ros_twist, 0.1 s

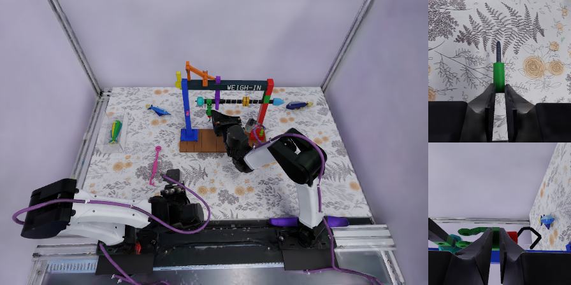R 445 1 171, 99 16 1, 1 0 -100, 10. L 151 125 69, 86 -7 -50, 1 -99 16, 12. Camera -199 42 899, 57 -4 -82, -3 -100 2

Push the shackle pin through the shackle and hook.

right_twist: {linear: {x: 0.000, y: 0.000, z: 0.000}, angular: {x: 0.00, y: 0.00, z: 0.00}}
right_gripper: {position: 0.000}
left_twist: {linear: {x: 0.095, y: -0.037, z: 0.081}, angular: {x: -0.66, y: 0.04, z: -0.01}}
left_gripper: {position: 0.000}
